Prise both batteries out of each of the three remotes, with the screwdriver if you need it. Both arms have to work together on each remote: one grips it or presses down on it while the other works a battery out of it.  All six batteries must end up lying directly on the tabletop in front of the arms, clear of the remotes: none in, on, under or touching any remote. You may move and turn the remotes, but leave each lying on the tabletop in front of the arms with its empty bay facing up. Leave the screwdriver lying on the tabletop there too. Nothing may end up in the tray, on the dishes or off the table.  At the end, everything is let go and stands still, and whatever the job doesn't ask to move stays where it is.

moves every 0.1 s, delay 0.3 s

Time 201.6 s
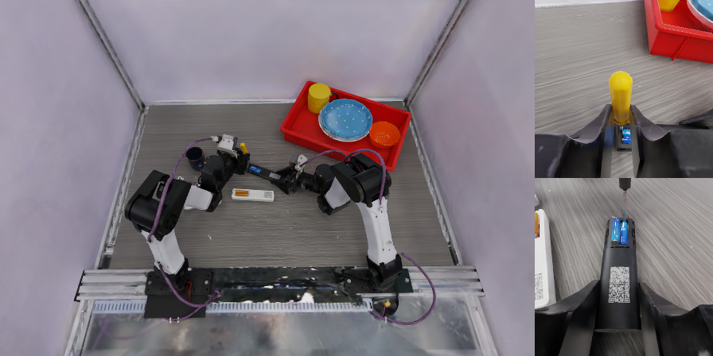C560 R501735387409508541542500591039 L477715401544514588589479459015

R509547482480500490490 L475545498477496481490
R509547482480500490490 L481533498482497486490
R509546482480500490490 L486522499488498491490
R509547482480500490490 L487505502494497496490
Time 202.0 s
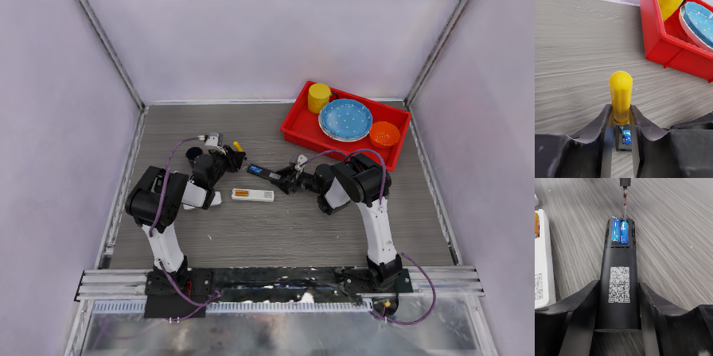C560 R501735387409508542542500591039 L472717403548512587581457461015

R509547483480500490490 L487492505499498497490
R509547482480500490490 L487484505501498502490
R509546482480500490490 L488475506504498507490
R509547483480500490490 L494464503507498515490
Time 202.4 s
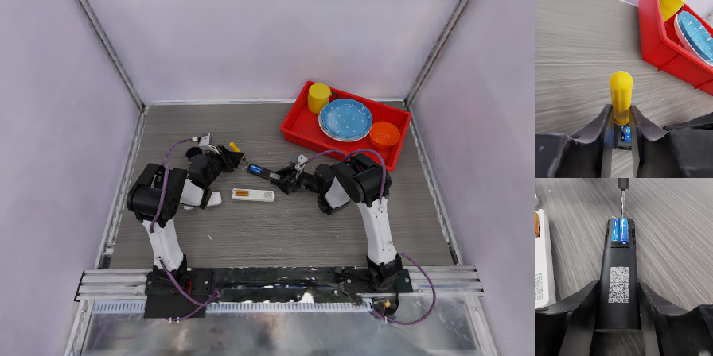C560 R501735387409508542542500591040 L470719403549512586575444465015

R509547483480501490490 L500454502512498521490
R509546483481501490490 L501459505512498517490
R509547483481501490490 L500468508511497512490
R509546483480501490490 L500480508507498506490
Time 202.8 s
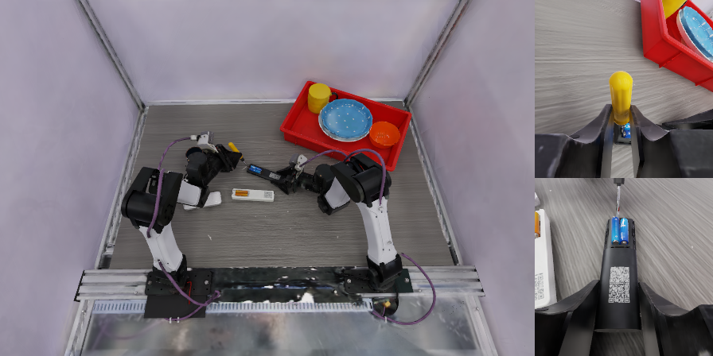C560 R501735387409508541541500591040 L469716402549517586578447466015

R509546483481501490490 L499484507506498504490
R509547483481501490490 L500480508507499502490
R509547483480501490490 L501477508508500500490
R509546484481501490490 L502476507508500499490
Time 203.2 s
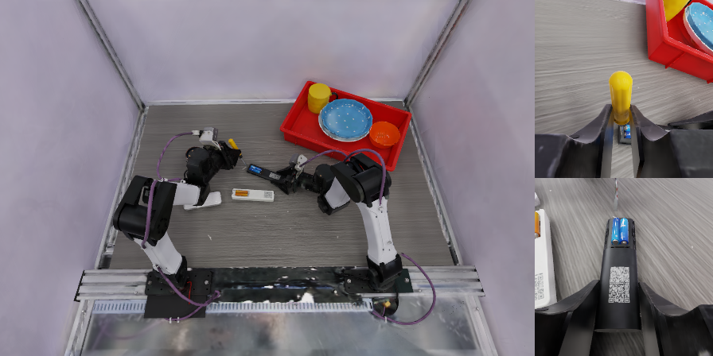C560 R501735387409508541541500591040 L469712402545519587584459465015

R509546483481501490490 L502479505507500499490
R509546483480501490490 L502483503505500499490
R509547483480501490490 L502487502504501499490
R509546483481501490490 L501491502503501499490
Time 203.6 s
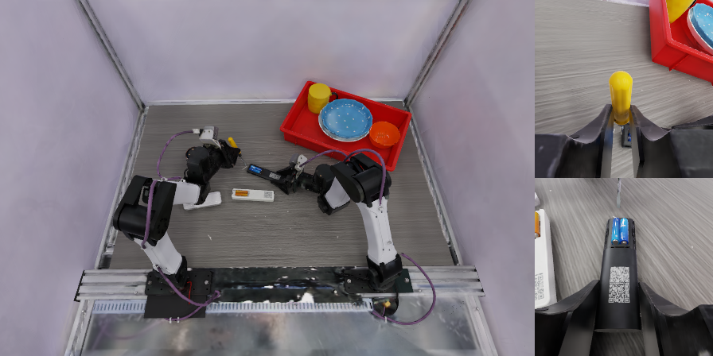C560 R501735387409508541541500591040 L468711403544518588585461465015

R509546483481501490490 L500496500
R509547483481501490490 L500500499
R509546484481501490490
R509546484481501490490 L500502499
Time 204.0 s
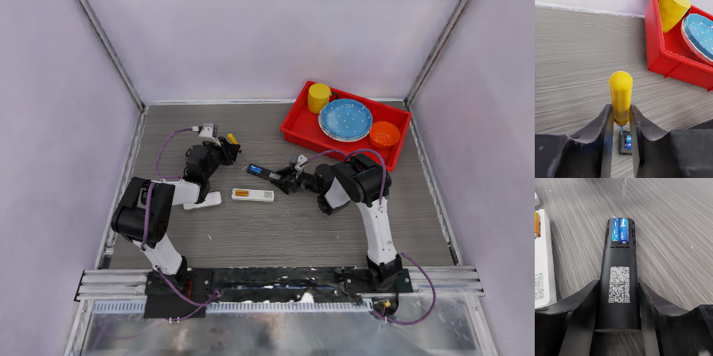C560 R501735387409508541541500591040 L469707404544514589585462464015

R509546483481501490490 L500502499
R509547483480501490490 L500502499
R509546483481501490490 L500502499
R509546484481501490490 L501502499
R509546483481501490490 L501502499
R509546483481501490490 L501502499
R509547483480501490490 L500502499
R509546483481501490490 L501502499
R509546484481501490490 L500502499
R509546483481501490490 L500502499
R509546483481501490490 L499492498491497500490
R509547483481501490490 L500482497483494501490
R509546484481501490490 L500482490476491501490
R509546484481501490490 L499487483473488501490
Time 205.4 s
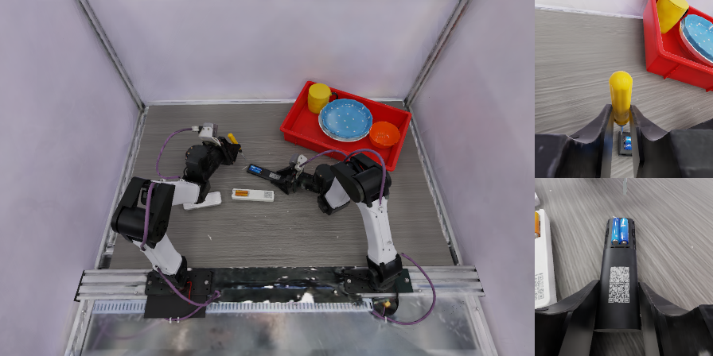C560 R501735387409508541541500591040 L469707404545514588585462463015

R509546483481501490490 L497516469466487502490
R509546483480501490490 L494542460460486503490
R509546483481501490490 L492550456459485504490
R509546484481501490490 L491544455461484504490
